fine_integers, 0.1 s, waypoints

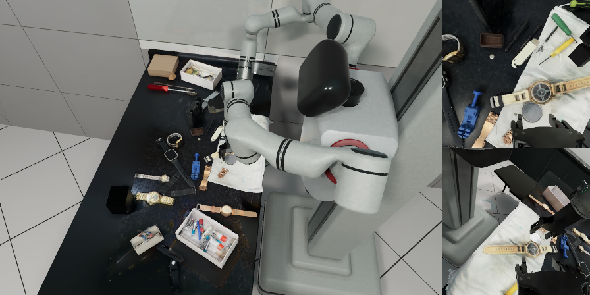R 275 -188 102, 1 67 -74, 77 47 43, 56. L 281 -58 38, 0 0 -100, -90 -43 0, 56. Camera 211 563 966, 10 -57 -82, -98 -17 0
27498,-18789,10199,-11441,-24294,-9380,5580,28105,-5769,3799,26525,-16806,25,5641

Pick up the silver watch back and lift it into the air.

27518,-18765,10213,-11398,-24288,-9388,5706,28279,-5875,3318,24656,-19432,-16,5568
